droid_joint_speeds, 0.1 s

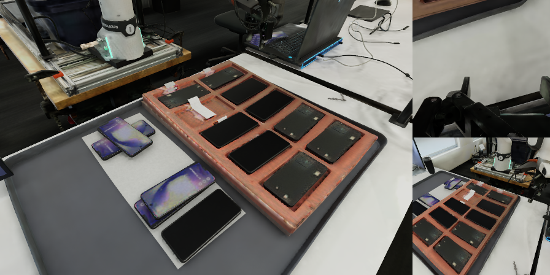R joints 31 14 8 -136 -2 152 -27, 394 324 100, -1 2 -100, -93 37 1, 81. Camera 858 -480 466, -47 54 -69, 74 67 2

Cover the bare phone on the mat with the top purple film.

[0.33, 0.23, 0.06, 0.38, -0.10, -0.15, 0.56, 0.07]
